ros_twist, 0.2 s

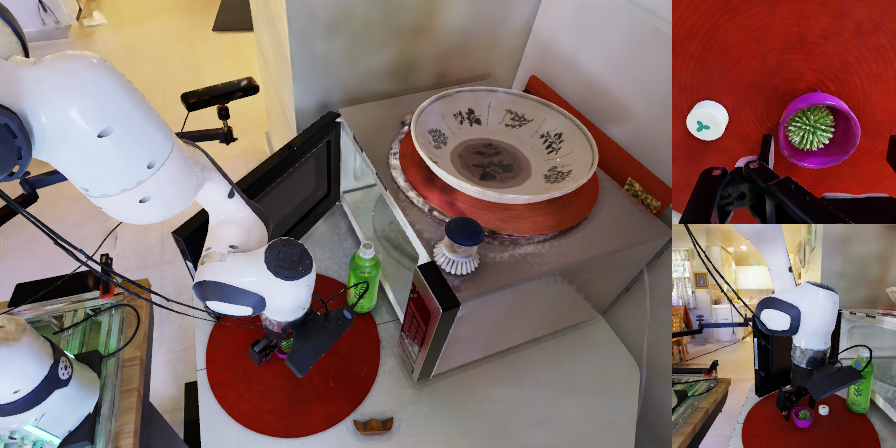R 408 19 40, -10 15 -98, -83 -56 0, 85. Camera 414 -394 851, 17 64 -74, 97 -26 0

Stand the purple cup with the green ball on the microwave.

twist: {linear: {x: 0.000, y: -0.002, z: 0.002}, angular: {x: 0.00, y: 0.00, z: 0.00}}
gripper: {position: 0.072}
